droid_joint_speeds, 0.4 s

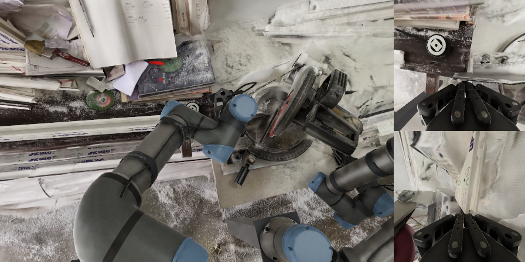R joints -145 -150 -138 61 137 41, 302 -635 -44, 86 4 -50, -49 -20 -85, 0. L joints -130 -123 -96 -49 99 -44, 433 -177 29, 13 10 -99, 6 -99 -9, 1. Camera 168 5 1023, 26 -10 -96, -20 -98 5

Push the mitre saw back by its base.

[0.01, 0.02, 0.00, -0.01, -0.01, 0.01, 1.00, 0.01, 0.00, 0.02, -0.01, 0.00, 0.01, 0.99]
